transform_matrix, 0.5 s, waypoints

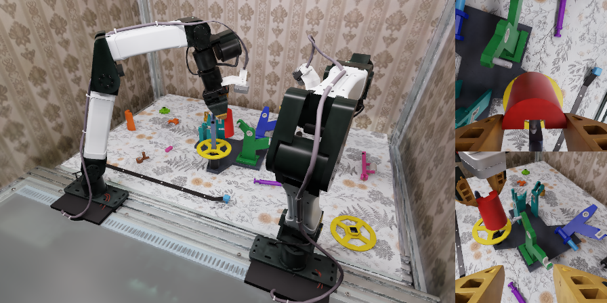R 270 -205 276, 42 79 -45, 89 -46 1, 39. L 270 -11 226, 9 -28 -96, -94 -35 2, 47. Camera -405 -304 598, 76 31 -58, 38 -92 0
right matrix: 0.202 0.885 0.419 0.270 0.398 -0.465 0.791 -0.205 0.895 0.007 -0.446 0.276; gripper: 0.039
left matrix: 0.342 -0.936 0.086 0.270 -0.892 -0.353 -0.282 -0.011 0.294 0.020 -0.956 0.226; gripper: 0.047

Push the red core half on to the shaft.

right matrix: 0.202 0.885 0.418 0.270 0.398 -0.465 0.791 -0.205 0.895 0.007 -0.447 0.276; gripper: 0.040
left matrix: 0.332 -0.938 0.097 0.271 -0.895 -0.346 -0.282 -0.017 0.298 0.007 -0.955 0.202; gripper: 0.002
